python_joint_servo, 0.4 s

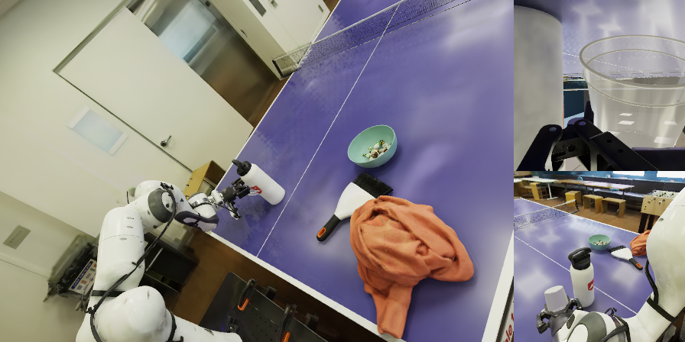R joints 43 69 15 -74 -100 102 138, 612 456 95, 86 -41 -30, 43 90 2, 77. Camera 249 -692 718, 30 84 -45, 50 -54 -68
arm.servo_j([0.751, 1.212, 0.269, -1.299, -1.746, 1.787, 2.414])
arm.gripper.move(0.077)

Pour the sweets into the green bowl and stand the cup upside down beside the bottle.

arm.servo_j([0.747, 1.287, 0.270, -1.212, -1.755, 1.821, 2.375])
arm.gripper.move(0.036)
